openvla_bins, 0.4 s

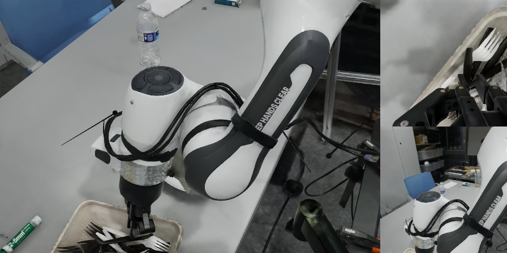R -106 193 771, -18 75 64, 32 66 -68, 21. Camera 732, 0 -71 -70

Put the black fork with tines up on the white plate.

126 138 137 128 128 128 62
